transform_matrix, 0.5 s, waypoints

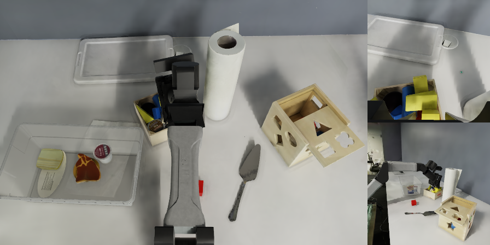R 613 7 100, 78 17 -60, 23 -97 2, 46. Camera 142 -8 780, 51 0 -86, -2 -100 -1
matrix: 0.575 0.232 0.785 0.613 0.155 -0.972 0.174 0.007 0.803 0.022 -0.595 0.100; gripper: 0.046

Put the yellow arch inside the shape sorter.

matrix: 0.599 0.232 0.766 0.618 0.151 -0.973 0.177 0.007 0.786 0.010 -0.618 0.079; gripper: 0.047
